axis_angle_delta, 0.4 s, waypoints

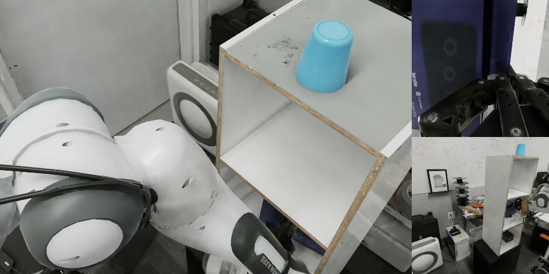R 677 -157 -102, 96 21 -19, 19 5 98, 4. Camera 197 -353 745, 43 46 -78, 73 -68 0

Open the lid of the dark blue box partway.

position: -4.0 0.4 0.0; rotation: -0.17 0.91 0.38 4.0; gripper: 0.0
